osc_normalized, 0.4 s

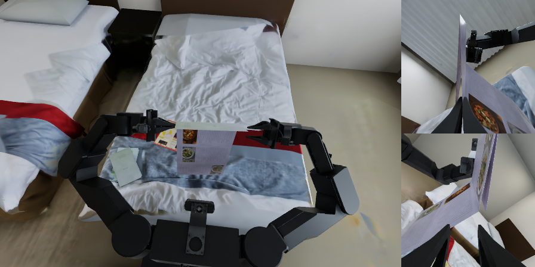R 359 -156 524, -12 99 7, 64 2 77, 32. L 316 105 582, 10 -99 -4, -72 -5 -69, 1. Camera -101 -2 1152, 57 3 -82, 9 -100 3

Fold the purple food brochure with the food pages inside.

[-0.005, 0.006, -0.392, -0.072, 0.661, 0.028, -0.26, 0.000, 0.000, 0.000, 0.000, 0.000, 0.000, 1.00]
